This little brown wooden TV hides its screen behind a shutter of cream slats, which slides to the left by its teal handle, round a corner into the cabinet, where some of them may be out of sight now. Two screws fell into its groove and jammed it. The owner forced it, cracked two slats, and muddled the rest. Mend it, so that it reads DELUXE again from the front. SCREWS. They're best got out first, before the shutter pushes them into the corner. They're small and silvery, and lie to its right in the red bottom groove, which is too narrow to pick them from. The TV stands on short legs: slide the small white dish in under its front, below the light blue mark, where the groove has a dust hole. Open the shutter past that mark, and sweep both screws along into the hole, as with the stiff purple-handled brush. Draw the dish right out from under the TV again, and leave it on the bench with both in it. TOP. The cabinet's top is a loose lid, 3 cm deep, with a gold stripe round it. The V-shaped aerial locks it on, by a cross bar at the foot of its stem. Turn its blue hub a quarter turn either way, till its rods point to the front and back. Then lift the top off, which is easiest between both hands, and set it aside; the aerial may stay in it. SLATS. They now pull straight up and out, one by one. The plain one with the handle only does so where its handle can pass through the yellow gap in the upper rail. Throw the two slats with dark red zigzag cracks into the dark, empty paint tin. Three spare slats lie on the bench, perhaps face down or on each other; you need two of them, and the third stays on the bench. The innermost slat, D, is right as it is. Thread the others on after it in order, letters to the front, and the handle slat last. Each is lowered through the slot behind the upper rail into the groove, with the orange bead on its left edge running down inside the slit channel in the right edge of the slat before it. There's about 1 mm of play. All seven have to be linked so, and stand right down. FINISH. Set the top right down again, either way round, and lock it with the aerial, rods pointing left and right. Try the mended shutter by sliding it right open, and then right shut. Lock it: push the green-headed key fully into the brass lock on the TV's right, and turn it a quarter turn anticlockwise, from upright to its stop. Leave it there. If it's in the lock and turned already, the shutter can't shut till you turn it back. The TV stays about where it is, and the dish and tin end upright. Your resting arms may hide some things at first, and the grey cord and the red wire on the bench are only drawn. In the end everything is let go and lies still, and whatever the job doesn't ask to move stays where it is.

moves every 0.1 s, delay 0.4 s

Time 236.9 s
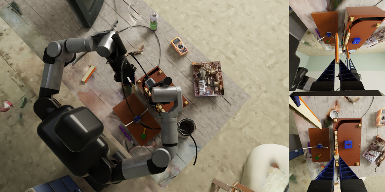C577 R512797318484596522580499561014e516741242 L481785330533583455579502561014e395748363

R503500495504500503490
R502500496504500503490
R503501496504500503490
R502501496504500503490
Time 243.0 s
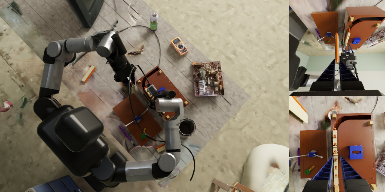C577 R511824320475591533580499560026e522755235 L481785330533583455579502561014e395748363

R500500500500500500487
R500501500500500500487
R500493500
R500486500
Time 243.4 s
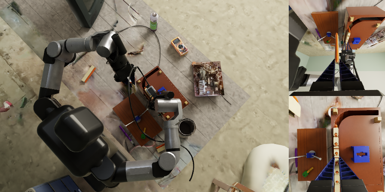C577 R510829320475591532579500561014e522757235 L481785330533583455579502561014e395748363

R500480500
R500480501
R500478501
R500476501
R500464501e498492503
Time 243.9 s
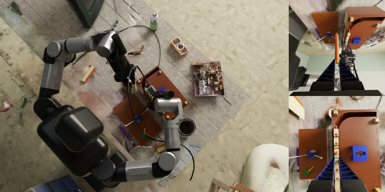C577 R510825320476592532579500561014e522756235 L481785330533583455579502561014e395748363

R500453501e497488505
R499449502
R499449502
R499461502
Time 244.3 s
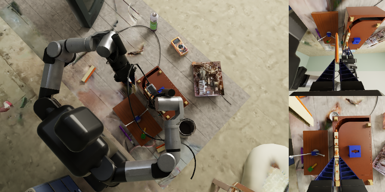C577 R511816320476592532579500561014e521752235 L481785330533583455579502561014e395748363

R500472502
R499487501 L510503494
R499494502 L520505489
R509499494499504501490 L535510480502500501490
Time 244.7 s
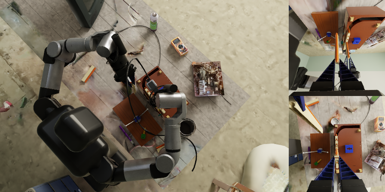C577 R511797320476592532579500561014e519746237 L481785330533583455579502561014e396749363

R519498487499508501490 L546513477504500501490
R534498477498514501490 L546513474503501501490
R543498471497518502490 L542511478503500501490
R548499466497521503490 L531508485
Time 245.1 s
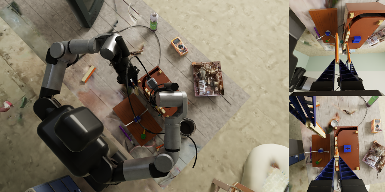C577 R511792320476592532580500560014e518743238 L487787326532584456579502561014e401749361

R548501463498521503490 L522505489502499501490
R547504461499521504490 L512503497
R546505461499522504490 L504500498e506504496
R545507461500523504490 Le502505500
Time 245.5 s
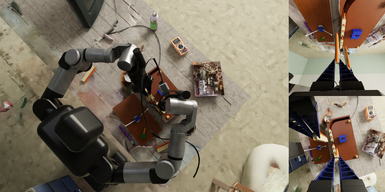C577 R526791310481592534591503542014e520743230 L504792317531586459580500560014e417749352

R545508461501524503490 L501500498
R541509464502523502490
R537509468502521502490
R526507476501515502490
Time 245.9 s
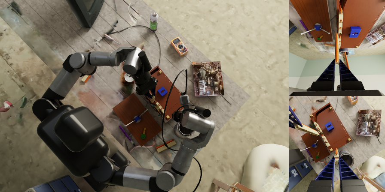C577 R546792294488592537599508511014e520743219 L508793315530587461579500561014e422749348

R518505483501510501490
R508502493501505500490
R503501497
hold
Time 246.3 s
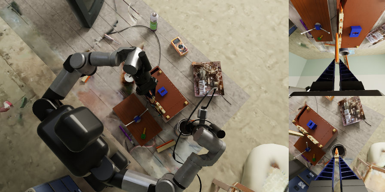C577 R562795280498591542598511481014e520744210 L508793315530587461579500561014e423750348

hold
hold
R499510500 L504501501
R499519500 L509503503500501500490
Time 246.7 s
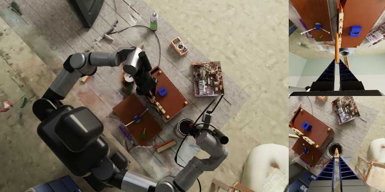C577 R565796277501591542596511474014e520744208 L508793315530587461579500561014e423750347

R498531498 L511502504
R499537499 L511502505
R498539498 L507503504
R498537498 L502505502
R498529498 L500505501
R498521499 L500506500
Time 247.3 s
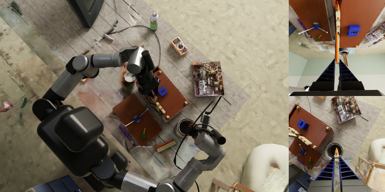C577 R566805277501590543596511474014e520747206 L512794316530587460580500560014e426750345

R498509500500500501517 L500506501
R498503500500500501517 L499507501
R499500501500500500513 L500504501
hold
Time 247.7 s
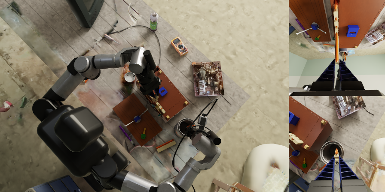C577 R566819276501591542596511474014e520750204 L513796316530587460580500561014e427751343

hold
hold
R500490500
R500480500
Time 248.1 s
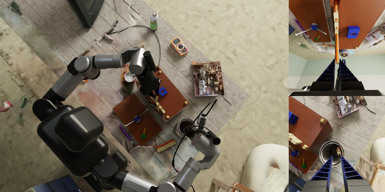C577 R565820277500591542596512474029e520751204 L513798316530587460580500561014e427752344

R502484501
R502494500e501503501
hold
hold
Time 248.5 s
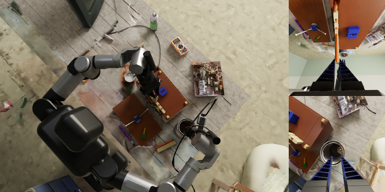C577 R564818276500591542596512474029e520750204 L513798317530587461579500561014e427752344

hold
hold
L499506500
L499513500
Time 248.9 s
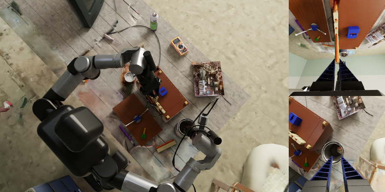C577 R565815277500591542596512474029e520750204 L513798317530587461580500561014e427752344

L499518500
L499519500
L498527501
L498535502
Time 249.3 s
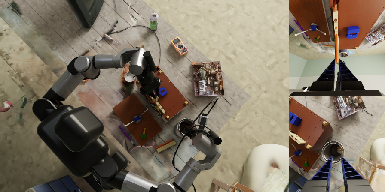C577 R565815277500591542596512474029e520750204 L513799316530587461580500561014e427753344

L498540502
L498540502
L498534501
L498526501
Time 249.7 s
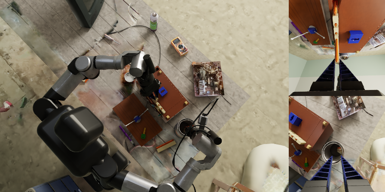C577 R565815277500591542596512474029e520750204 L513808316531587461580499561014e426758346

L499520500
L499518500e499515499
L499510500e500511499
L500503500
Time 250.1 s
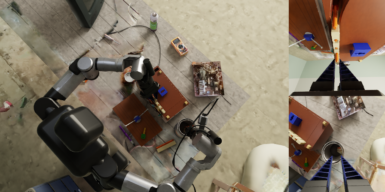C577 R565815277500591542596512474029e520750204 L513822317530587461579500561014e425765348

hold
hold
hold
hold
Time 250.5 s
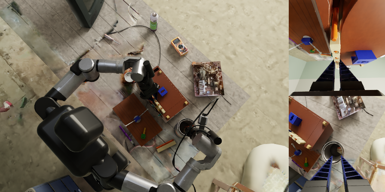C577 R565815277500591542596512474029e520750204 L513828317530587461580500561014e425769348

L500500500500501499514
L500500500500501499513
L499500500500500500510
hold
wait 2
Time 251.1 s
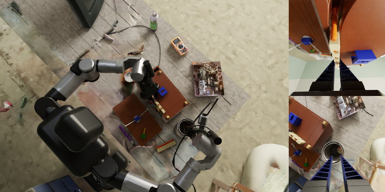C577 R565815277500591542596512474029e520750204 L513828317530587461580499560021e425769348

R491500509500495500500
R481500519500490500500
R466498533501482500500 L500488500
R457498541501477500500 L500476500
R452499545502475498500 L499473500499499500500
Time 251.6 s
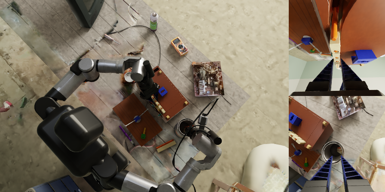C577 R565815277500591542596512475029e520751205 L513828317530587460580499560026e424769348

R452500545502474497500 L495479501499498501500
R451502544502473496500e504514531 L478485505498495506500
R450503543502473495500e502515533 L463488508497491510500
R448504541502477496500 L450494515497487512508
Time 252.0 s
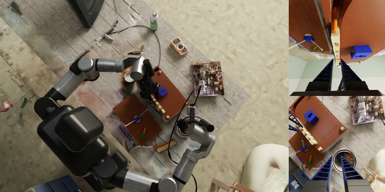C577 R550816290489590541599512501029e522753211 L512822317530587461580500560026e424767348

R447503540501481496500 L443498517496484513508
R451503536501484497500 L442507521497479512507e447505528
R454503533501485497500 L443513523499476510500e442506524
R467502524500490497500 L444516524500475508500
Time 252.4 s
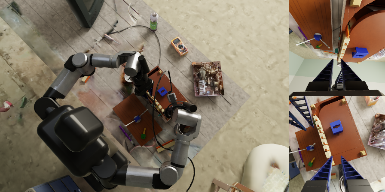C577 R530817308479590537592505538029e523757224 L501816321525588461571510569028e416763354

R476500517500493498500e495507519 L445516525500475508500
R490500507500497499500e498506509 L445520525500475509506
R496500502 L447523525501474509506
L447527524503473510507
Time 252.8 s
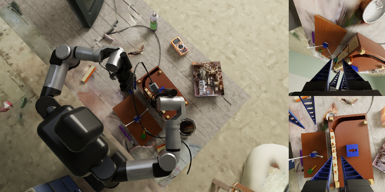C577 R511819322476591533582501557029e521759237 L478820332523591466541522588036e395763365

L447529523504473510500
L446528523504474510500e461496493
L446526524503474510500e463496491
L447521524502475508500
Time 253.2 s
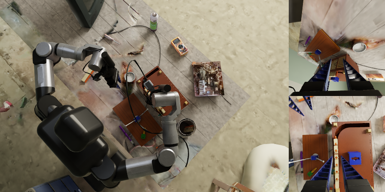C577 R507819325475591532580500560029e520760241 L456828343523595477500524597042e372760367

L445518526502476508500
L444518527502476509506
L445518528502475508506
L448517526501477508505
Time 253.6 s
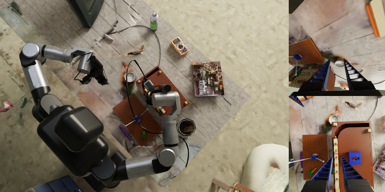C577 R507819325476591532580500560029e520760241 L433839354516598490459516590045e356756364

L452516523501479507500
L465511518502484505500
L475508512501489504500
L489504506500494502500
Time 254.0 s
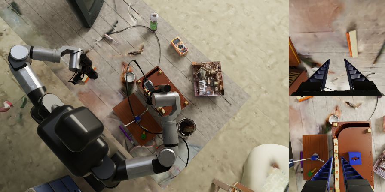C577 R507819325476591532580500560029e520760241 L411846366507600498429506570051e344750359

L496501503
hold
hold
hold
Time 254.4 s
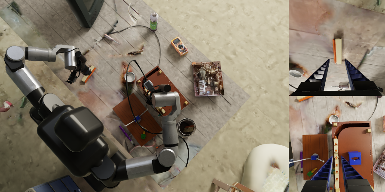C577 R507819325475591532580500560029e520760241 L398850372500600500416500554052e341747356

R499510500 L501511499
R498521501 L501521498500501499500
R498526500500499500495 L500526496
R498524500500499500495 L500525497
R499514499500500500473 L501522497
R499504499500500500475 L500519498
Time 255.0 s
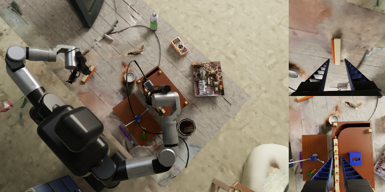C577 R507821326475591533580500560029e520761241 L398853373500600501415500553052e341748356

R500500500500500500487 L499511499499500500460
R500500500500499500487 L499504499499500500460
R500500500500499500487 L501501499500500500461
L501501499500500500465
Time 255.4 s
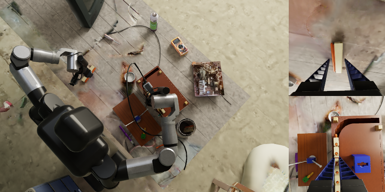C577 R506829325475591532580500561014e520765240 L398862372500600500416500554052e343753358

L501501499500500500465
L501501499499500500465
R500492501
R500485501
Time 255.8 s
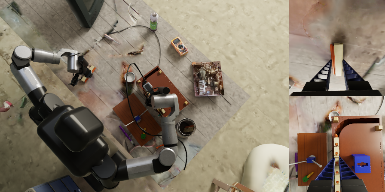C577 R506829325475591532579500561014e520765240 L398864372500600500416500554035e343755359

R500480501 L501491499
R500480500 L501481499
R500478501 L501477501
R500476501 L501480501
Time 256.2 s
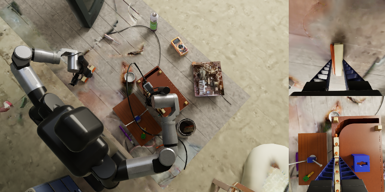C577 R506827325475591532579500561014e520764241 L398864372500600500416500554035e343754359

R500464501 L501488501
R501453500 L502495501
R500449501e495480509
R500450501e494479510
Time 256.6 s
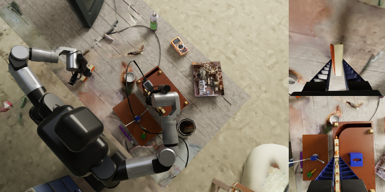C577 R506819326475591532579500561014e520760242 L397857372500600499416501554035e342751358

R500462502
R500472502
R500487501
R500494501
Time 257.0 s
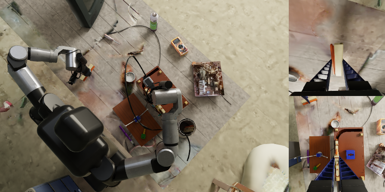C577 R506801325475591532579501561014e519753244 L397856372500600499416500554035e342750357

R509498493500502500490
R518498486500504500490
R532498475501507500490
R540498468501508501490e509495464
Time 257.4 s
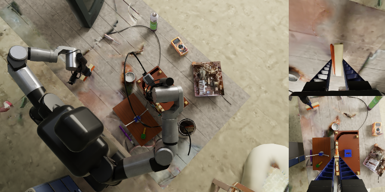C577 R506792326475591532579500561014e517748245 L398855372500600499416501554035e342750357

R546499463500510501490e507494463
R547500462500510500490
R545502461500510500490
R544502460499510499490
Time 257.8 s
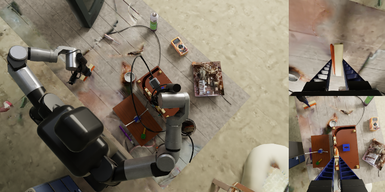C577 R515791318476591535583500556014e520748238 L398855372500600499416501554035e342750357

R543505458499509499490
R542508457499510499490
R537511460499510499490
R533511465500509500490
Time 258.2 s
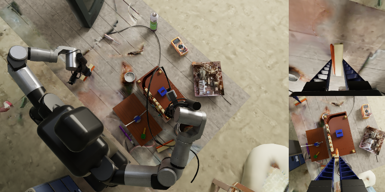C577 R534791302481591538590500544014e521747223 L398855372500600499416501554035e342750357

R524509474500507501490
R517506482500505500490
R508503492
R503501497
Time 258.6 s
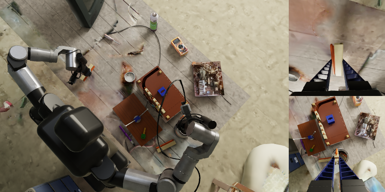C577 R550794286488591539595499532014e521747213 L398855372500600499416501554035e342750357

hold
hold
R501510499
R500520499
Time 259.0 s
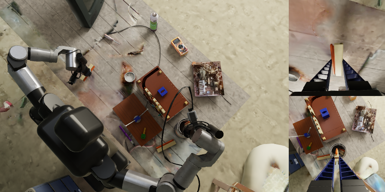C577 R556796279490591539596500526014e521747209 L398855372500600499416501554035e342750357

R498531498
R498538499
R498540498
R497538498
R497528498
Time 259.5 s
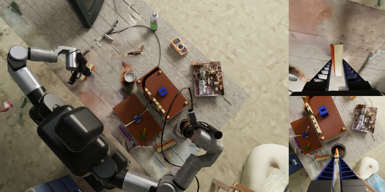C577 R557801279490591540597499526014e521749207 L398855372500600499416501554035e342750357

R498520498
R499510500500500500517
R499504500500500500517e501506500
R499500500500500500513e501505501
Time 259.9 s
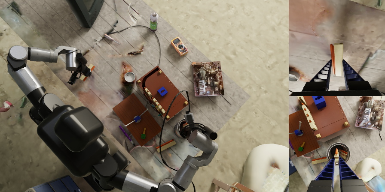C577 R556816279490591540597499526014e521753204 L398855372500600499416501554035e342750357

hold
hold
hold
hold
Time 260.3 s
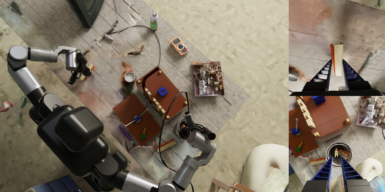C577 R556820279490591540597499526029e521755204 L398855372500600499416501554035e342750357

R499491502
R498482502
R484486515500494500500
R470496526500490500500
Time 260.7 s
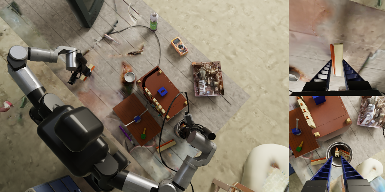C577 R556820279490591540597500526029e521756204 L398855372500600499416501554035e342750357

R459503535500487500500
R457504536500486500500
R455504537501486500500
R456504536500486500500e503515528
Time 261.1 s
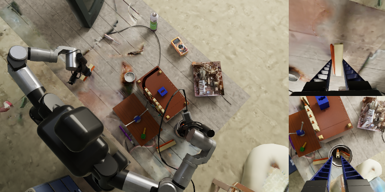C577 R551816283488591539595500530029e521755206 L398855372500600499416501554035e342750357

R461504532500488500500e502516529
R464502530501489500500
R475502520500492500500
R482501514500495500500
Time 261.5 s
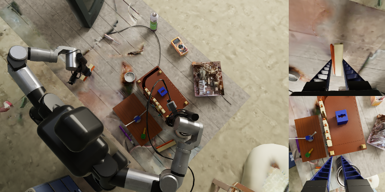C577 R533818297481591536588500548029e523758215 L398855372500600499416501554035e342750357

R493501506
R498500502
hold
hold
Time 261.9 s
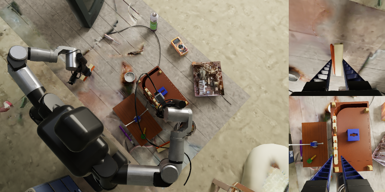C577 R520819308476591533580500560029e523762224 L398855372500600499416501554035e342750357

R499510501
R499521501
R497526499499499501495
R497524499499499501495
R498514499499500500473
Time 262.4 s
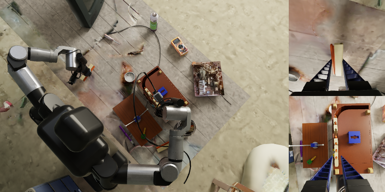C577 R519819309476591533580499561029e523763226 L398855372500600499416501554035e342750357

R499505498499500500475
R500500500500500500487
R500501500500500500487
R500501500500500501487
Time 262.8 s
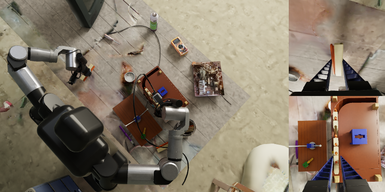C577 R519828310475591532579500561020e523766226 L398855372500600499416501554035e342750357

R500493500
R500486500
R499480500
R500480500
R500478500
